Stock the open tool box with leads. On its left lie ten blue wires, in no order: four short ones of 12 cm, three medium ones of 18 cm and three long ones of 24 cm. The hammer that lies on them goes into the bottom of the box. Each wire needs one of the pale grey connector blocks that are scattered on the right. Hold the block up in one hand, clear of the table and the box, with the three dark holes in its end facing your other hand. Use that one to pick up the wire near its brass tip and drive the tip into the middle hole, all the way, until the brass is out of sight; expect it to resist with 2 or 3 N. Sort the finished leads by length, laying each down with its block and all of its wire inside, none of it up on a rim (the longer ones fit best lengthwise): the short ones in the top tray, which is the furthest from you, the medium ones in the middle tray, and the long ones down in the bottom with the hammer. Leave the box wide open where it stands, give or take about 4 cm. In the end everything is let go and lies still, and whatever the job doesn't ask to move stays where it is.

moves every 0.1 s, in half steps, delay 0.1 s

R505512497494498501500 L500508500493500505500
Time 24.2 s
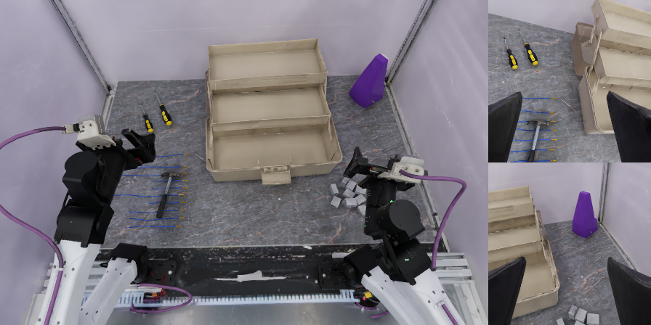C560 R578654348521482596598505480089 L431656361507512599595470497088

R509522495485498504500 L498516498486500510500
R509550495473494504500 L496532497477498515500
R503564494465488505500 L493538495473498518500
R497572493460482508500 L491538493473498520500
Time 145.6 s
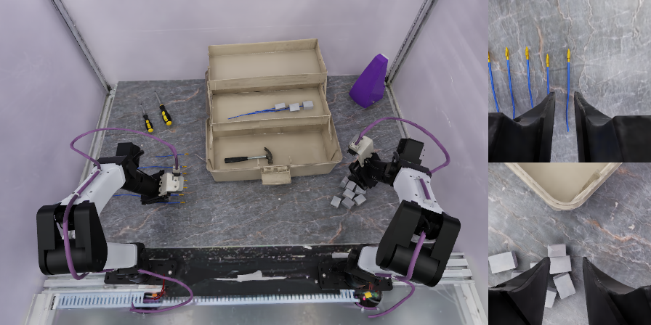C560 R581715367449564557565485574036 L439724349558581509502510400018

R481508503500490514500
R484510502498492514500
R484510502498492514500
R486508502498494512500
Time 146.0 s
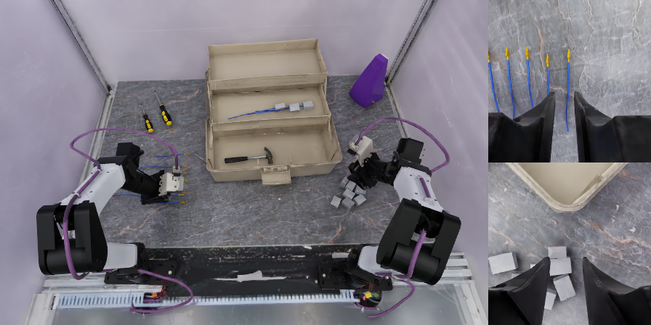C560 R580716367447563556564486576036 L439724349558581509502510400018

R488502500500494510500
R492496501501496506500
R496496501
hold
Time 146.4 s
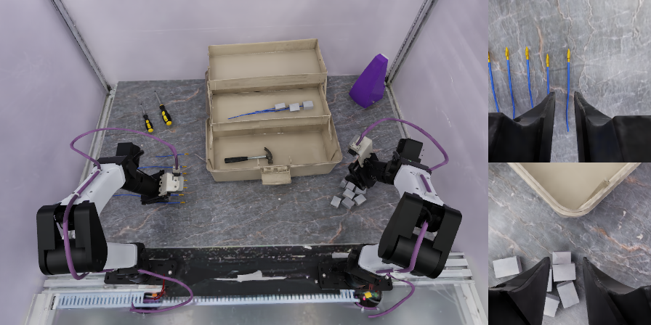C560 R578716367442561555563489577036 L439724349558581509502510400018

hold
R500504498
R502504498
hold
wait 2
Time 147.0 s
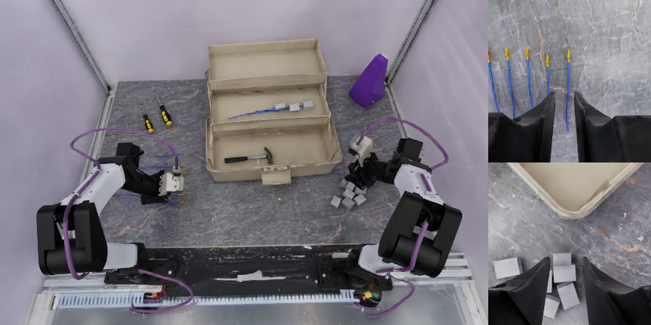C560 R578716367442560554562490578036 L439724349558581509502510400018

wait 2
R500512498 L500510500498500502500
R500520498496500499500 L500518500494502501500
R501526496 L500524500494502501500
R501528496496500501500 L498522502
R500526498496500499500 L497516504498500502500
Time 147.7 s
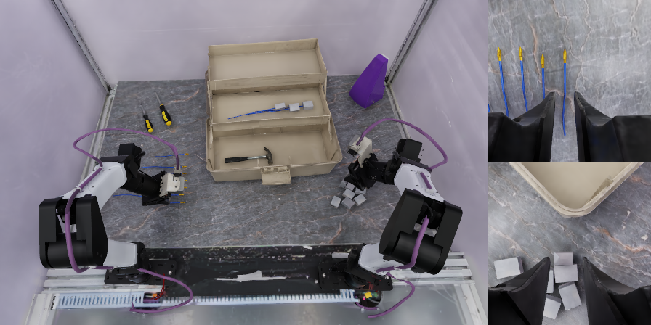C560 R578718367441561553562492578036 L439726349558581506502505400018

R502526498 L497516506
R502526498496500499500 L497518508496500501500
R500528498 L497518508
R501524496 L497512506
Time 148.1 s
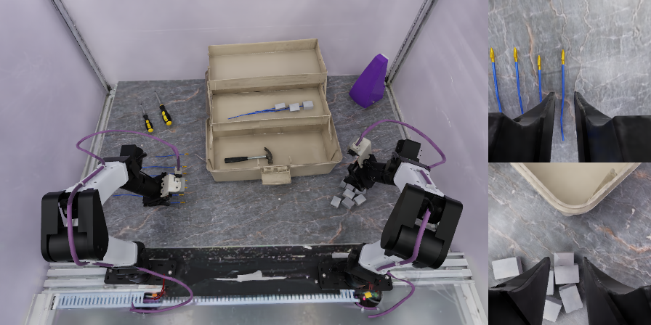C560 R578720367441562552562495578036 L439729349558581504502503400018

R501516496 L499504508
R501514496 L499500508
R499514494 L497500506
R501514494 L497500504
